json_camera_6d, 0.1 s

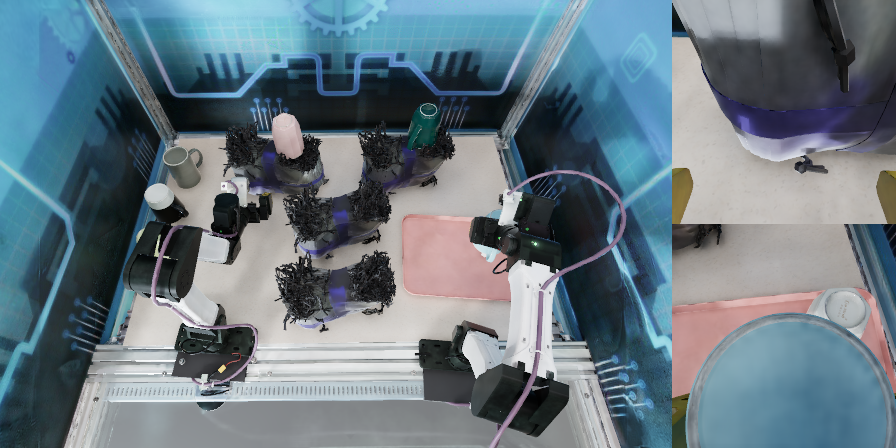R 380 17 876, 14 -15 98, 98 15 -11, 74. L -252 -80 1063, 7 -59 80, 100 2 -8, 93. Camera 963, 0 -50 -86
{"right": {"position": [0.380, 0.017, 0.876], "rotation": [0.126, -0.978, -0.164, 0.983, 0.145, -0.114], "gripper": 0.074}, "left": {"position": [-0.252, -0.080, 1.063], "rotation": [-0.033, -0.804, -0.594, 0.997, 0.015, -0.076], "gripper": 0.093}}

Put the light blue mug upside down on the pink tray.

{"right": {"position": [0.401, 0.029, 0.884], "rotation": [0.146, -0.964, -0.221, 0.979, 0.173, -0.108], "gripper": 0.064}, "left": {"position": [-0.252, -0.080, 1.063], "rotation": [-0.033, -0.803, -0.595, 0.997, 0.015, -0.076], "gripper": 0.093}}
